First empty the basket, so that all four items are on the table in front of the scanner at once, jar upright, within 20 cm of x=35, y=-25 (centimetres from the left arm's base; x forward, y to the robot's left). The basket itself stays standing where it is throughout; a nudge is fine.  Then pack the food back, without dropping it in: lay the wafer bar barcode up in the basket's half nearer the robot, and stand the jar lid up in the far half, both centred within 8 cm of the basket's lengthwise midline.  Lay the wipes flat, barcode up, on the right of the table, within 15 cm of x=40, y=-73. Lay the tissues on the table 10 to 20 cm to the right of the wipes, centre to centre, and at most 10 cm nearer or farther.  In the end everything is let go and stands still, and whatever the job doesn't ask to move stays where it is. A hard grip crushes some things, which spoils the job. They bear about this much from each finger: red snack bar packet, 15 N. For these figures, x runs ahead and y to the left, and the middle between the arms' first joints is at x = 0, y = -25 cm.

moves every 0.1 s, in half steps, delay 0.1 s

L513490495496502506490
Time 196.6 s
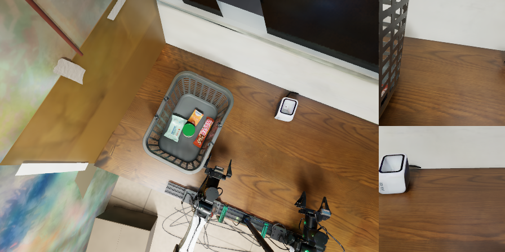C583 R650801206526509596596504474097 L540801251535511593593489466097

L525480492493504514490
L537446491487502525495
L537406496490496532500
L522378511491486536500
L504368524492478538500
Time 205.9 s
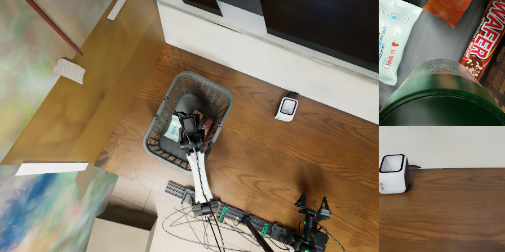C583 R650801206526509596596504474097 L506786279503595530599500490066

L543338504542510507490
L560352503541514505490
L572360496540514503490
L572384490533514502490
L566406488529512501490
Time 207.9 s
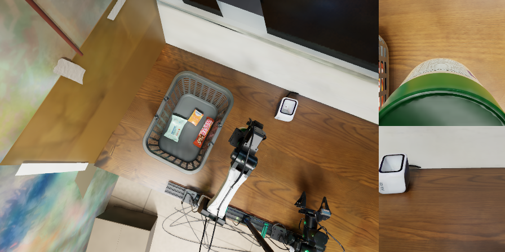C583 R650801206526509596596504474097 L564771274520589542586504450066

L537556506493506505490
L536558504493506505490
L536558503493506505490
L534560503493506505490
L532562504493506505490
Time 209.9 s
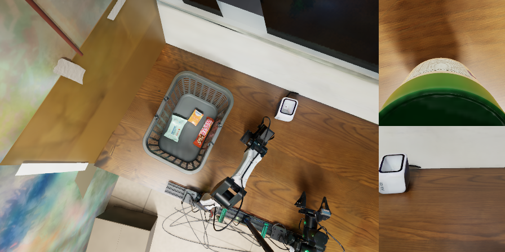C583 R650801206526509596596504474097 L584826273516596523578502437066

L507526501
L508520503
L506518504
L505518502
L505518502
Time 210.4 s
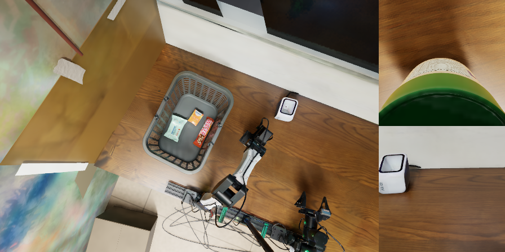C583 R650801206526509596596504474097 L584831273516596523577502437066

L505516502
L505512502
L505506502
L508502503
L508500503
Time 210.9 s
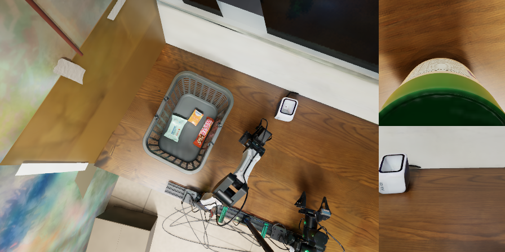C583 R650801206526509596596504474097 L584833273516596523577502437066

L508500503
L506500504
L506500504
L505500502
L503500503
L503500503
L503500503
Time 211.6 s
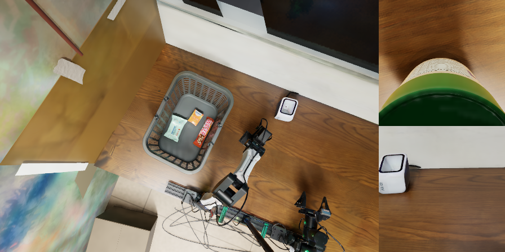C583 R650801206526509596596504474097 L584833273517596522577501437066

hold
hold
hold
hold
hold
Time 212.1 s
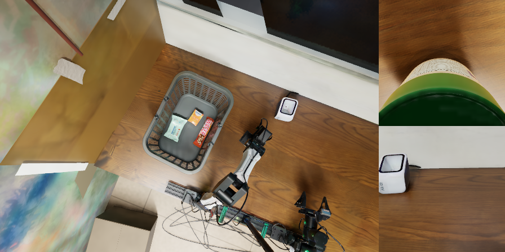C583 R650801206526509596596504474097 L585833273517596522577501436066

hold
L498500501498500501525
L498500501499500503525
L498498501501500502516
L499490503
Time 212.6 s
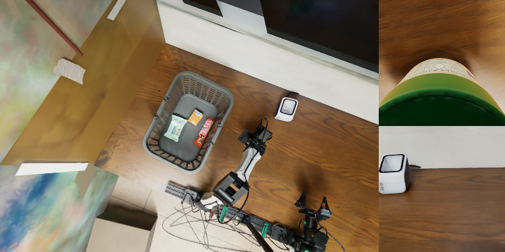C583 R650801206526509596596504474097 L585835273517596521577500436089

L497490503
L497490503
L499464503
L499440503
L503396507
L504364509508500494500
L494344518513500490485
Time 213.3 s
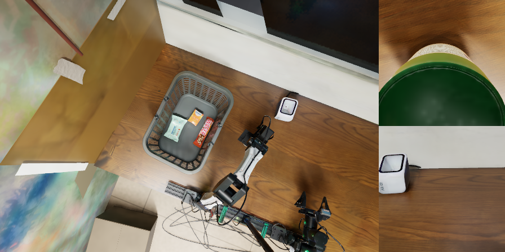C583 R650801206526509596596504474097 L584824272514598517577500436089

L484342524517500489485
L466352527519498488492
L449360534520496490500
L435364536521496489500
L431366537523498488500
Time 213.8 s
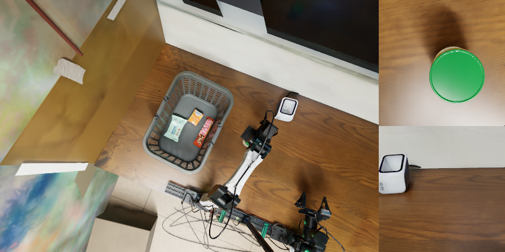C583 R650801206526509596596504474097 L578795277519595526579502438075

L422376536523498488500
L419384535521498489500
L420406533519498488500
L426422530517500489500
L431440526513500490500
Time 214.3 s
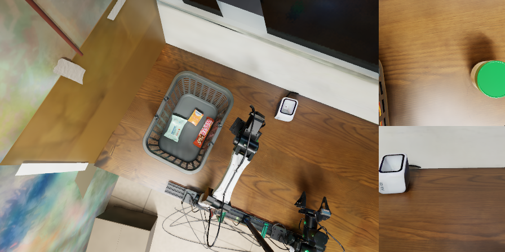C583 R650801206526509596596504474097 L562775285523589539583504444075

L436448522511500491500
L436456522511500489500
L435462525511500489500
L431470526509500490500
L433476526509500490500
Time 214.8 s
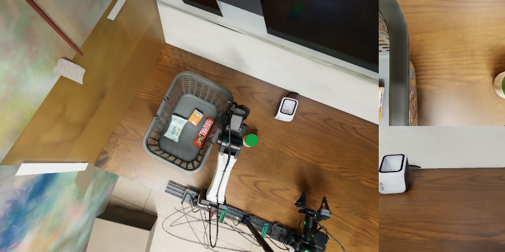C583 R650801206526509596596504474097 L547767292525585546586502448075

L433488526507500491500
L434498529505500491500
L434506534505502491500
L435516537505502491500
L440534538503504492500
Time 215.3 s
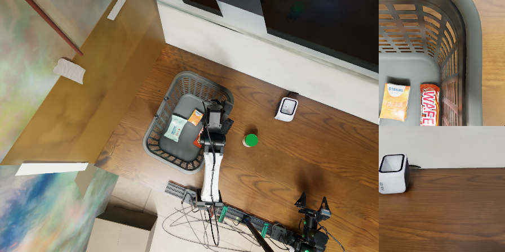C583 R650801206526509596596504474097 L531765297527582550588500453075

L444548532500504494500
L452570524494506496500
L457584522491506499500
L464594517489508500500
L469598513488508503500
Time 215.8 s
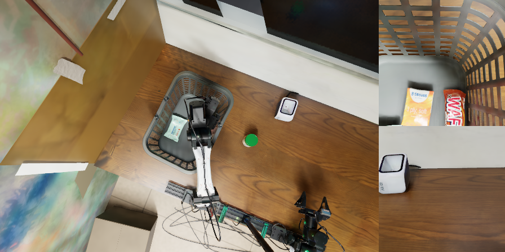C583 R650801206526509596596504474097 L521774303528581552588500452075

L473600509488508503500
L477600507487508505500
L478602505487508505500
L477604503488508507500
L478608498488506507500
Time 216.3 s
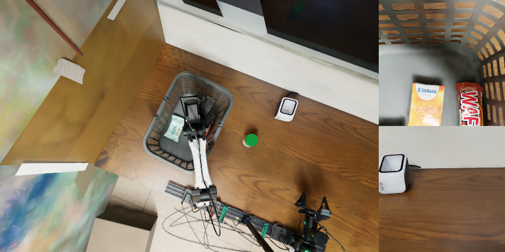C583 R650801206526509596596504474097 L518790305527584547586501449075

L477608497489506509500
L478608494487504512500
L478606494487504512500
L479584491489502509500
L483576490489502509500
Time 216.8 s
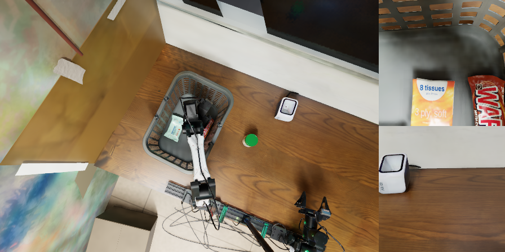C583 R650801206526509596596504474097 L516806306525587542584503445075

L484570492492502508500
L484572492492502508500
L486568486490502506500
L488562486490502506500
L488554487492502506500
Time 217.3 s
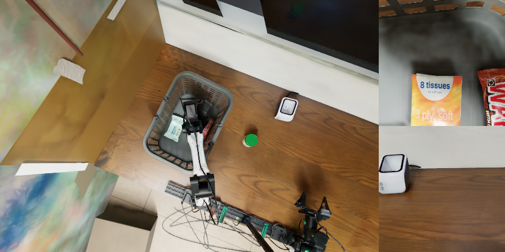C583 R650801206526509596596504474097 L515813306522588541583505444075

L489552489492502506500
L491552489491502504500
L491550489493502503500
L490550487493500503500
L490546487493500503500
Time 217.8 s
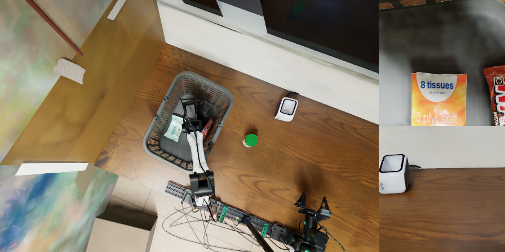C583 R650801206526509596596504474097 L514817307521589540582506443075

L492542486493500503500
L492536486493500503500
L492534486493500503500
L493532488493500503500
L493532488493500503500
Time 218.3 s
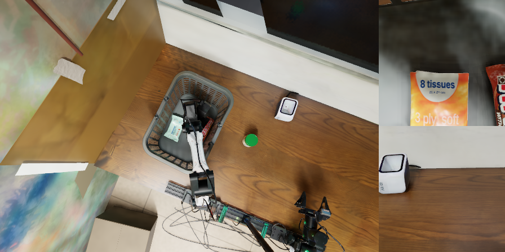C583 R650801206526509596596504474097 L514819306521589540582507443075

L494526490494500500500
L495514493
L497504497
L496500500
hold
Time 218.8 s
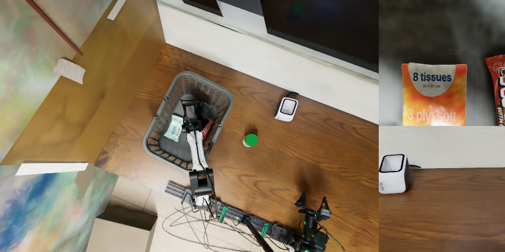C583 R650801206526509596596504474097 L513822305520591537582505443075

hold
hold
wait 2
L501510502
L499518503
L494538502
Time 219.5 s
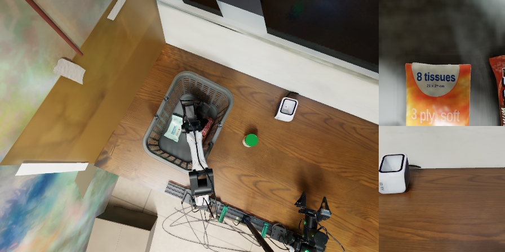C583 R650801206526509596596504474097 L513823306520590538582506443075

L493550503
L496540500
L499536498
L502528499
L502530499
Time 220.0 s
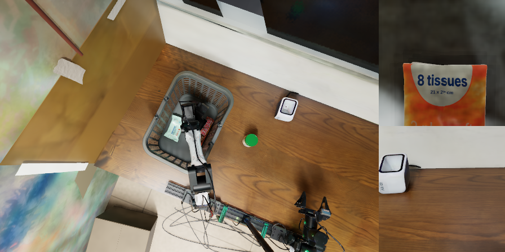C583 R650801206526509596596504474097 L511831306520590538582506443075

L502530495
L503526497
L503522497
L504520498
L504520498
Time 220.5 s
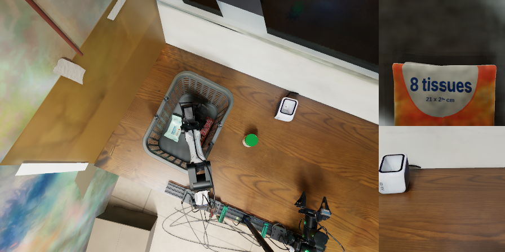C583 R650801206526509596596504474097 L511836306520590538582506443075

L504520498
L503514497499500498495
L503508497499500498495
L504504498499500498493
L502502499500500500493
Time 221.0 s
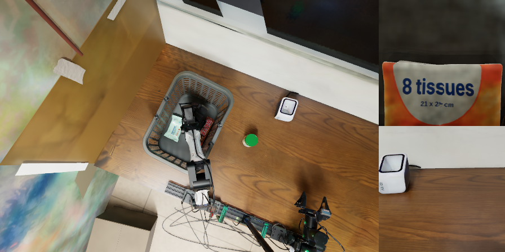C583 R650801206526509596596504474097 L511838306520591538582506443069

L502502499499500498493
L504502498499500498493
L502502499499500498493
L502502499499500498493
L502500499500500500493
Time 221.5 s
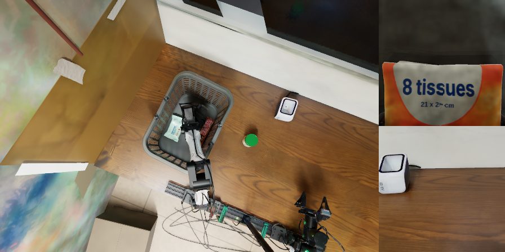C583 R650801206526509596596504474097 L511838306520590538582506443056

L502500499500500500493
L502500499500500500493
L502500499500500500493
L502500499500500500493
L502500499500500500495
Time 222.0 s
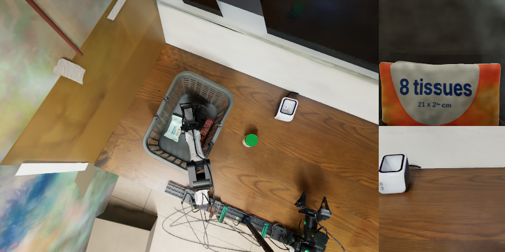C583 R650801206526509596596504474097 L511838306520591538582506443050

L502500499500502500495
L502500499500502500506
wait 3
L504474498500500500490
L506448498
L506402500
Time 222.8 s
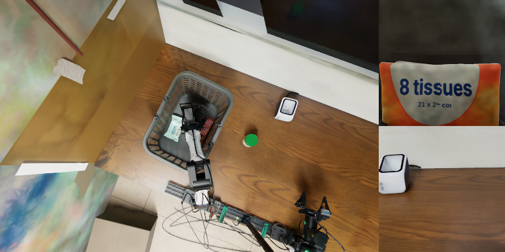C583 R650801206526509596596504474097 L512838304520591536582504443050

L508358508507500501490
L507318523521500504490
L505346533526500505490
L507350521524498505490
L513352505517498504490
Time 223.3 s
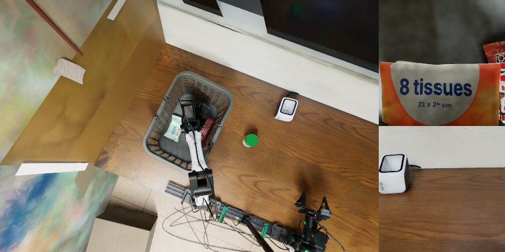C583 R650801206526509596596504474097 L512818302520592534582503443050

L517332499519496505490
L513356510524496505490
L516352502525496507490
L520354485518494506490
L531338476520494507490
